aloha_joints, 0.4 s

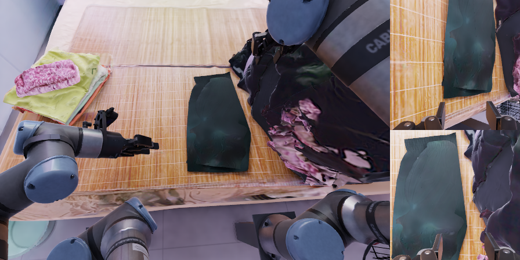R joints -65 -83 -93 -87 86 24, 492 -246 369, 13 -2 -99, 0 -100 2, 52. L joints -57 -55 -142 -94 48 37, 300 127 186, 14 -70 -70, 1 -70 71, 52. Camera 77 7 754, 45 -5 -89, -7 -100 2
[-0.999, -0.965, -2.474, -1.636, 0.844, 0.645, 0.59, -1.143, -1.453, -1.620, -1.524, 1.505, 0.413, 0.60]

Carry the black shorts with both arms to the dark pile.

[-0.997, -0.965, -2.471, -1.640, 0.846, 0.647, 0.60, -1.147, -1.449, -1.618, -1.524, 1.505, 0.414, 0.60]
